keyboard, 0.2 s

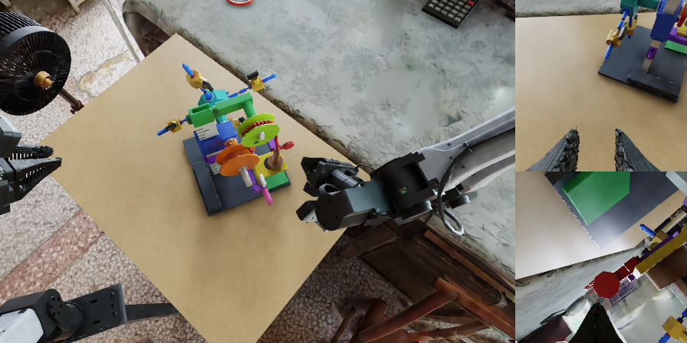R 87 610 260, -53 52 67, -78 -61 -14, 0. L -335 448 203, 55 61 58, 71 3 -70, 26. Camera 709, -2 93 37, 100 2 0

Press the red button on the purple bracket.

L> f6 s2 q1
